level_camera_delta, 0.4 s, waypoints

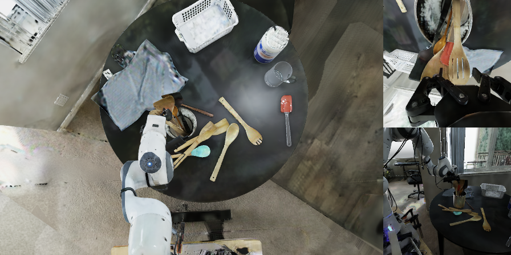R -141 1153 129, -4 85 53, -82 27 -51, 76. Camera 1390, 0 100 7, 100 0 0

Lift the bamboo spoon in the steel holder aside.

R498500500500500500458
